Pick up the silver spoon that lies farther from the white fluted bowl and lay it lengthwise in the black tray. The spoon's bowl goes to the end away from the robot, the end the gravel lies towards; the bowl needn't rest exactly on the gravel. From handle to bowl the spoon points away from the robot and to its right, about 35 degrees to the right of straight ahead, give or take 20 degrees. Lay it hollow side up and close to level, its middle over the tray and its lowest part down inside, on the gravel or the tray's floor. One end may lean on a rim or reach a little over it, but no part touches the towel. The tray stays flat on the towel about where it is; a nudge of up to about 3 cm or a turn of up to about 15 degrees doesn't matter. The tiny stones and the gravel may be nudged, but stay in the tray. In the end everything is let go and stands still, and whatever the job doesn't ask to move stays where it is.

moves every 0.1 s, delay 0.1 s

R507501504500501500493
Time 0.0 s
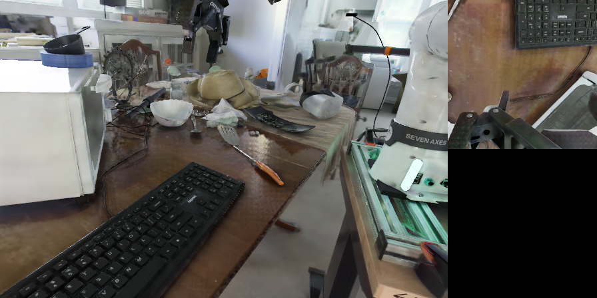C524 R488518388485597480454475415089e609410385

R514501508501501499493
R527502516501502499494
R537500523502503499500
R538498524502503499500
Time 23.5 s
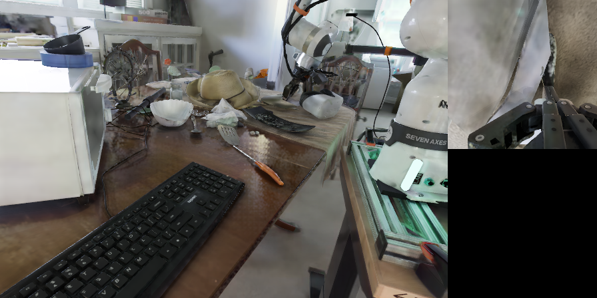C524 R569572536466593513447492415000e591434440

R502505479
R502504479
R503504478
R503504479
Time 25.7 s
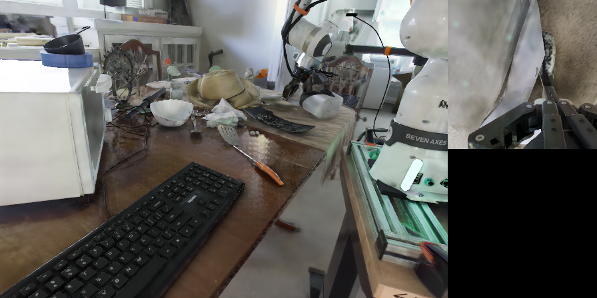C524 R568572535465593513447492415000e592434440

R504503478
R504503478
R504503478
R504503478
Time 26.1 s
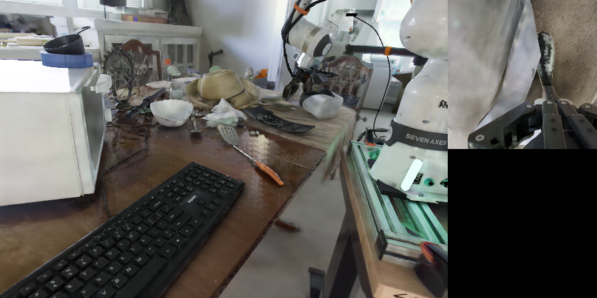C524 R568572534465593513447492415000e592433439

R504503479
R504503479
R504503480
R504503481
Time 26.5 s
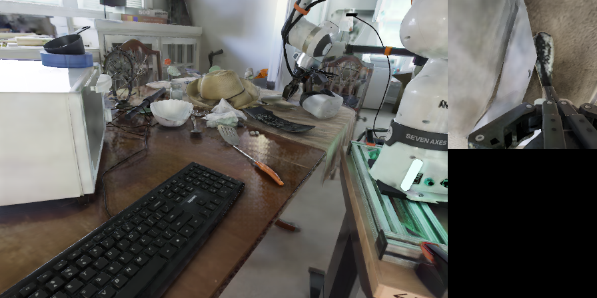C524 R568572533465593513447492415000e592433439

R504503482
R504503482
R505503482
R504503482
R504503482
R505503482
R505503482
R504503482
R504503482
R505503482
R505503482
R504502487500500499500
R503500492
R503500493
R504497494500498499500
R506495494501496498500
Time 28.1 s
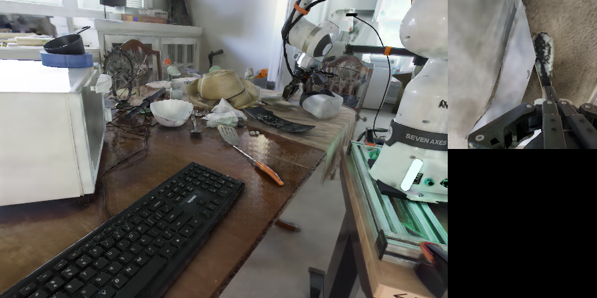C524 R568572533465593513447492415000e592433439

R509494494502491497522
R512493493502487496522
R512494493502489496520
R512495493502489496510
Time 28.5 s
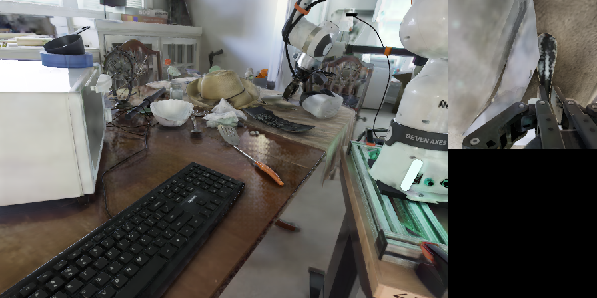C524 R569572532465593512454494411017e592433439

R510495494502488496500
R508493494502490496500
R506492495501494497500
R505491496500497498500
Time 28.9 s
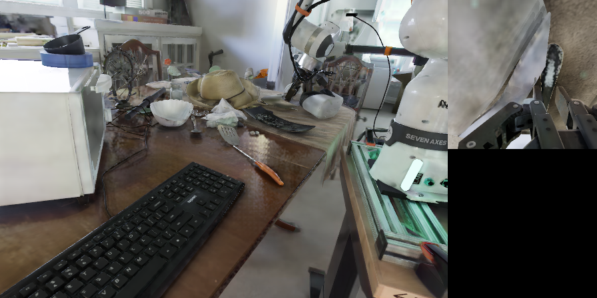C524 R570573532467594511462497407022e593433440

R504491496
R504491496
R504491496
R504491496
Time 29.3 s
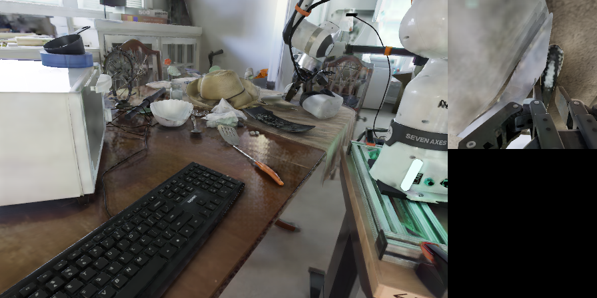C524 R571573532467594510464498407022e593433439

R503490497
R503491496
R502493496
R501496496
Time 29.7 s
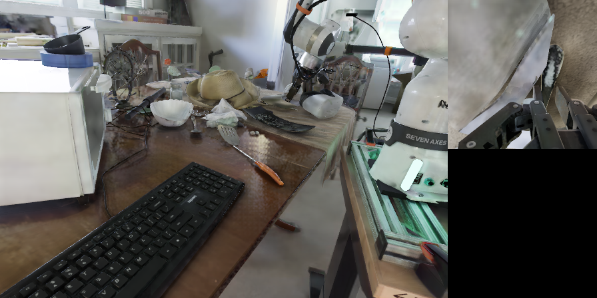C524 R571571531468594510465498406022e593432439

R500499498
hold
R499502500
R499502501
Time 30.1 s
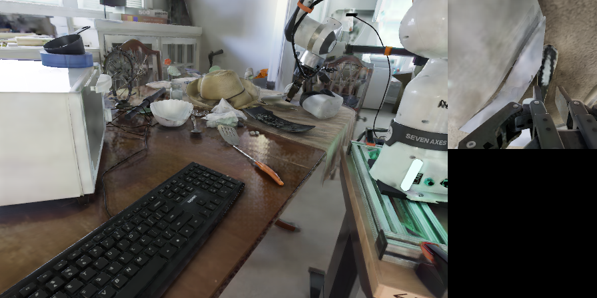C524 R572570530468594510464498407022e594431438

R499502501
R499502502
R499502502
R499502502
R499502502
R499502502
R500502502
R500502502
R500502502
R500501502
R499502505502501501500
R498502507504503503500
R498502507504503503500
R498502507504502502500
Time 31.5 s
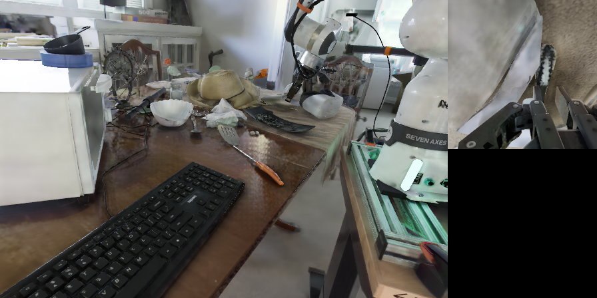C524 R571571530467594510463497407022e593431438

R498503507504500501500
R497505507504500501500
R496506507504500501500
R496507507504499501500
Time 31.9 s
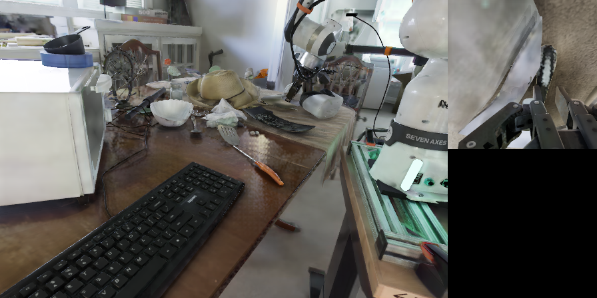C524 R571572530467594511462497408022e593432438

R496507507504499501500
R497506507504499501500
R497506506504499501500
R498506506503500501500
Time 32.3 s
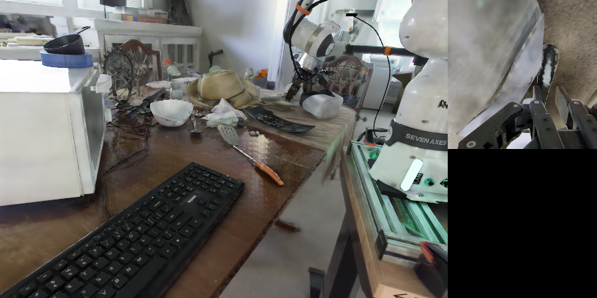C524 R570573531467594511462498408022e593432439

R498505506503500501500
R499502506503500501500
R499501506504500502500
R499500506504500502500
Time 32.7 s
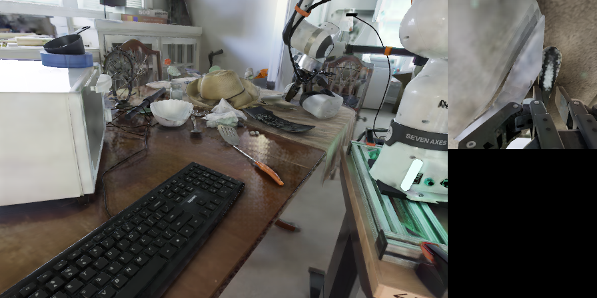C524 R570574531467594511462497408022e592433439

R499500505503500501500
R501500503
hold
hold
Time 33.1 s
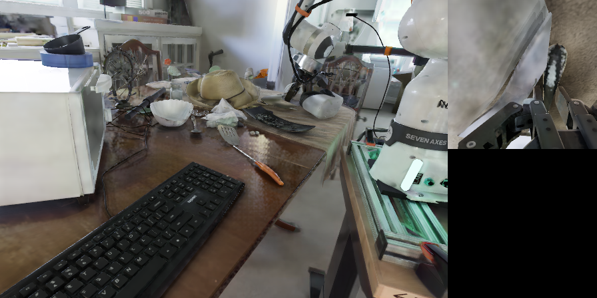C524 R570574532466593514462500408022e593433440

hold
hold
R499500500500500500478
R500500500500500500478
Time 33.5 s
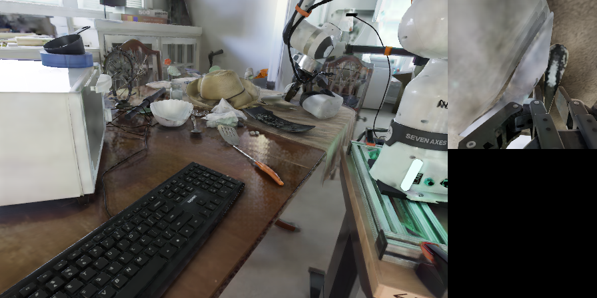C524 R570574532466593514462500408021e593433440

R500500500500500500480
R500500500500500500487
R500500500500500500487
R500500500500500500487
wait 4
R501499497499502499490
R503497495499504497490
R506494493497505494490
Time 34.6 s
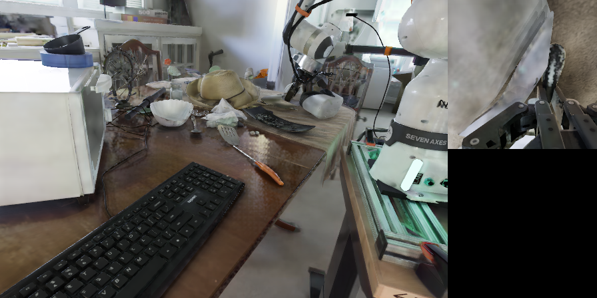C524 R570574532466593514462500408013e593433440

R508491491496506492490
R511487489494505488490
R513484488493504486490
R515481487492503484490
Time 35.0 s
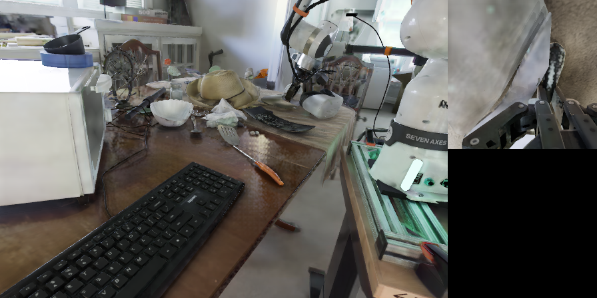C524 R572573533473595513458501409013e591433439

R515479486491501484490
R515478485490500485490
R516477486490500485490
R518477488490500486490
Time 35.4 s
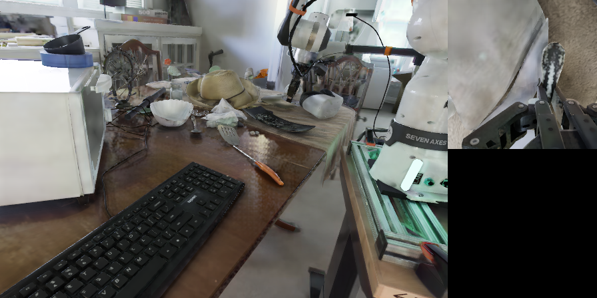C524 R575569532488599508460502409013e587432435

R519477489491499486490
R520476488491499485490
R520475488492499485490
R520475487492499485490
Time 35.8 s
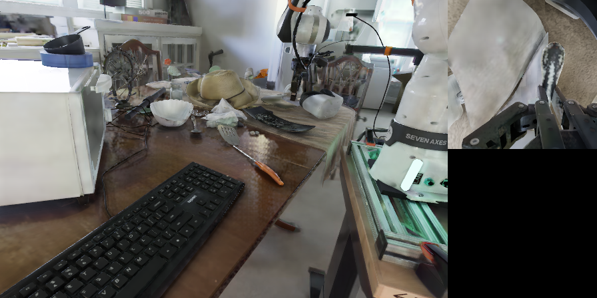C524 R579565531500600501463501407013e585431434

R520474487492499485490
R521474485493500486490
R523474485494500487490
R524475484495501489490
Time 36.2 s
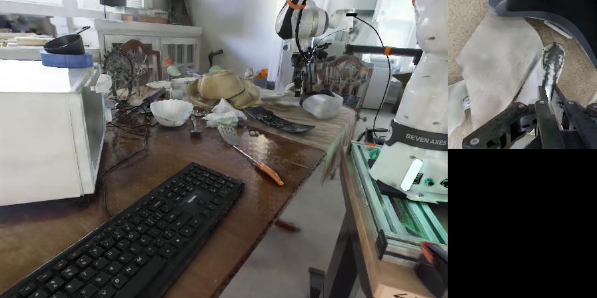C524 R583560530512599496468501405013e584430432

R526475482496502490490
R527475481496503492490
R527475479497503493490
R527475476497504495490
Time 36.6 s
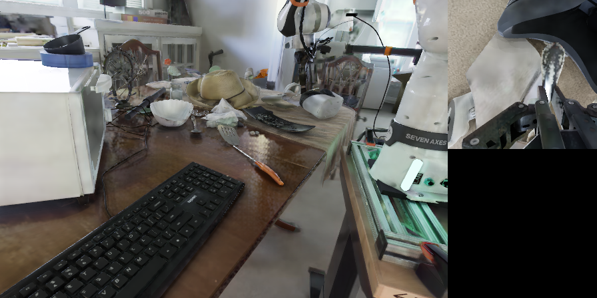C524 R589556529519598494469501405013e584429430

R526475473497505496490
R524472470498506498490
R522469469498507499490
R516464467499508501490
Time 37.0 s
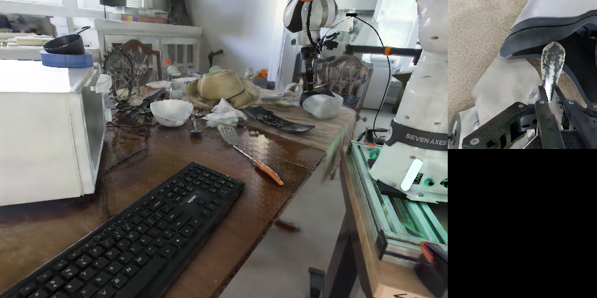C524 R595552526521598494467501405013e587426427

R512459465500508502490
R502461462501509505490
R494465458502510508490
R485469451504512512490
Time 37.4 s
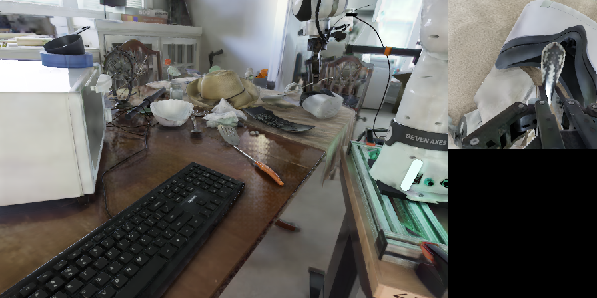C524 R597543523517598495462502407013e594420421

R479472447505513514490
R482479453505511512490
R480485451506511512490
R478491449507512512490
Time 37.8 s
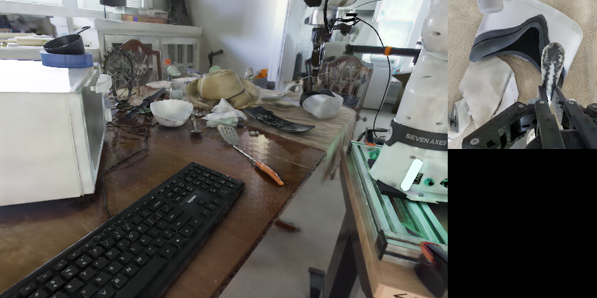C524 R591536513504600498453500412013e605414410

R482495456506510509490
R478499453507511510490
R476502451507512510490
R477504452507512509490
